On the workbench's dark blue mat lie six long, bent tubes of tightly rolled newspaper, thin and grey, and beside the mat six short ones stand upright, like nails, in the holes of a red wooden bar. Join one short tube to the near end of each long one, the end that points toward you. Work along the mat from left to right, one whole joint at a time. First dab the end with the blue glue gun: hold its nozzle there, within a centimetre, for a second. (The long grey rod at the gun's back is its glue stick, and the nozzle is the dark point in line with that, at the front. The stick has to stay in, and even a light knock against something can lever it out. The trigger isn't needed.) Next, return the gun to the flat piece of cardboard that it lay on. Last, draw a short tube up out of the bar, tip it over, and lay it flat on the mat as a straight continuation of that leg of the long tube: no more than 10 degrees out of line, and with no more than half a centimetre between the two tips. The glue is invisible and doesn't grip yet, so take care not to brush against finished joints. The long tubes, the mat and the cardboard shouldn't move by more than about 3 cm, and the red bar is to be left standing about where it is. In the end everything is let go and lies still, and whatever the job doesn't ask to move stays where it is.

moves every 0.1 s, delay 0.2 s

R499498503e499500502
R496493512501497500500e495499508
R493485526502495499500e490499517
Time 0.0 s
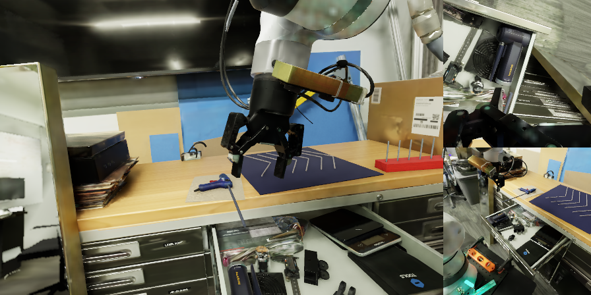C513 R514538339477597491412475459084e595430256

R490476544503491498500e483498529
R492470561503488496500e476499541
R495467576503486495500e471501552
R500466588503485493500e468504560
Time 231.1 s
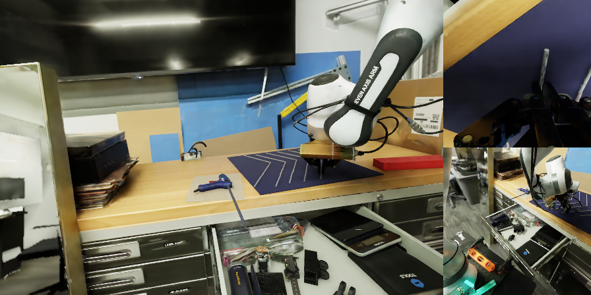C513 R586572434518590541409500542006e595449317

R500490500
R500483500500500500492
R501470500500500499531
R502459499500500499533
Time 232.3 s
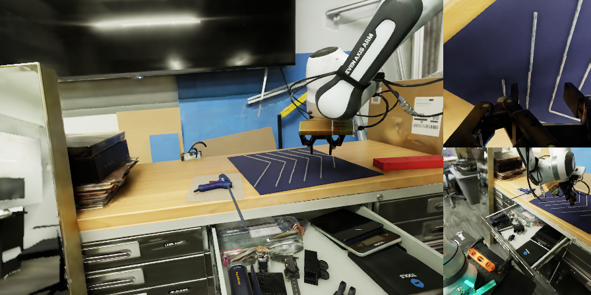C513 R585555435519590540409500541051e595443309

R501498497
R501498497
R500498498
hold
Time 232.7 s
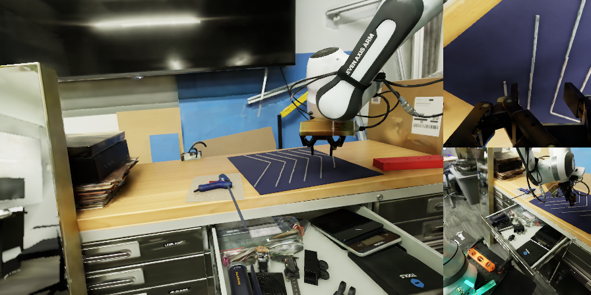C513 R586555434519590540409501542051e595443309

hold
hold
hold
hold
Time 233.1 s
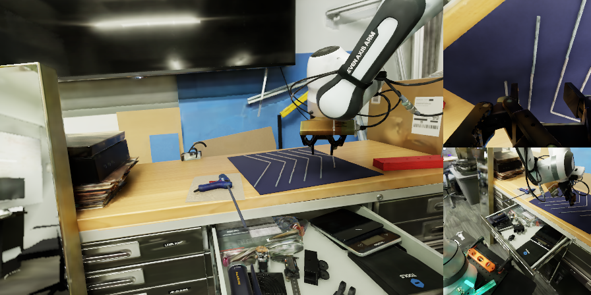C513 R586555434519590540409501541051e595442308

Re500501501
R497500502500498500500e500501502
R494500504499495499500e498502503
R489500506498492498500e497503505
R485501508496489496500e495505507
R480501511495487495500e492507510
R476501513494484493500e490509513
R472502516493482492500e489511516
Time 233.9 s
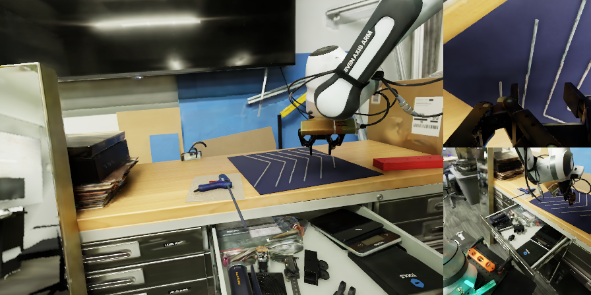C513 R583555434517590539406503534051e594443308

R469504517492479492500e487513519
R467506518491477491500e485515521
R464507519490475491500e483517522
R460508518490473491500e481518523
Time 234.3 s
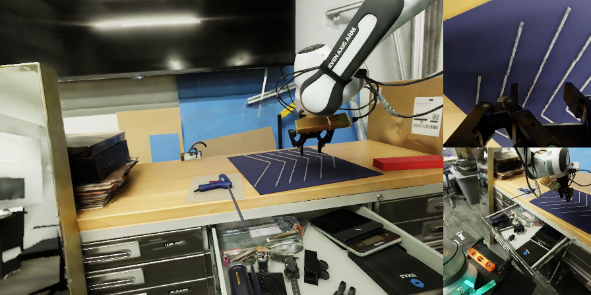C513 R574554434516592536402511515051e591443309

R456508517490471491500e480520523
R452509515489469491500e478520523
R450509513489468491500e476521522
R447509511489467491500e474522521
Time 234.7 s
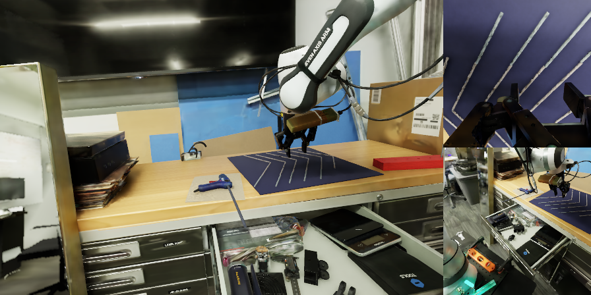C513 R562554436514594531403519485051e586446313

R444509508489465491500e472523520
R442509506489464492500e471524519
R441509503489464493500e470524518
R440508501489463494500e469525517
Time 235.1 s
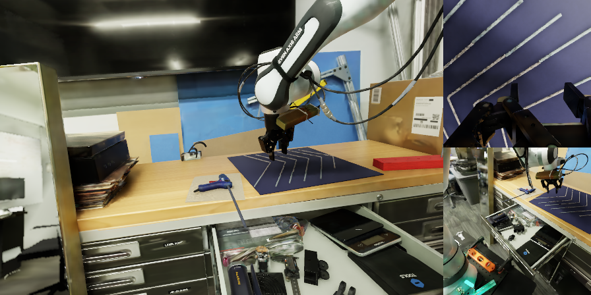C513 R545555435511596525416522450051e580450316

R440508498490463494500e469525515
R439508496490463495500e469525514
R440509493491464496500e468525512
R441508492491464497500e468525511
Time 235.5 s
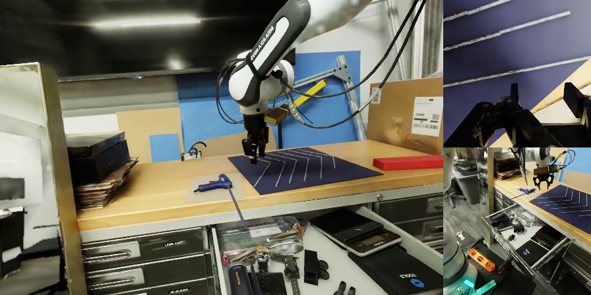C513 R524556430506599516447517417051e572454318

R443508490492465497500e469525509
R446507490493467498500e470524508
R449507489494469498500e472524507
R453507489495471498500e473523506
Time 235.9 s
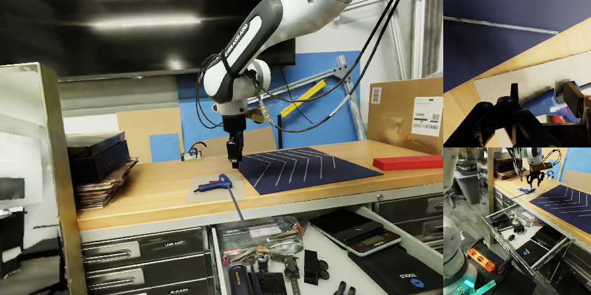C513 R509557424503600509477509403051e565457318

R457507489495473499500e475522505
R461507490496476499500e476521504
R467506493497480499500e479520504
R473506495498483499500e481519504
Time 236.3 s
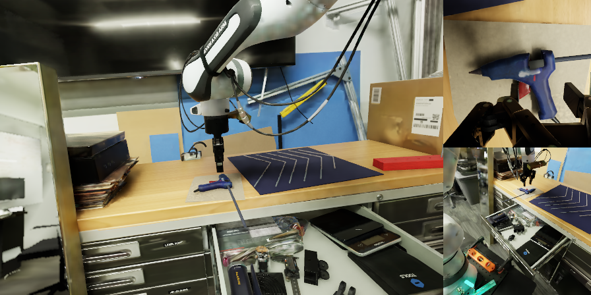C513 R494557417500600503507503400051e559460318

R479506498498487499500e484517504
R486506502499491498500e487516505
R492506505500495498500e490514505
R496507507
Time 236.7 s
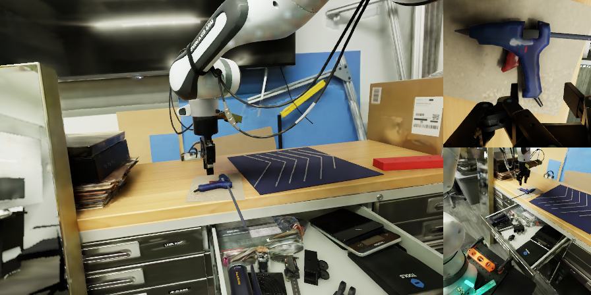C513 R487557413499600500524500403051e556462318

R497507508
R498506508
R498506508
R497505507
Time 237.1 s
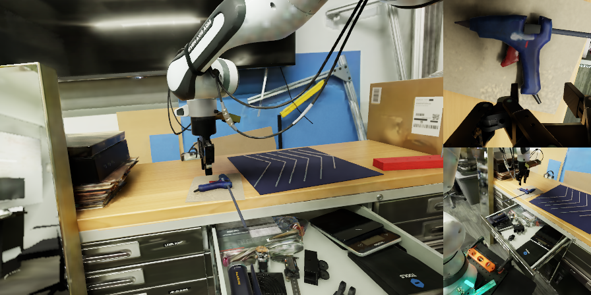C513 R486557412499600500527500404051e555463318

R497504505
R498501503
hold
R501498500
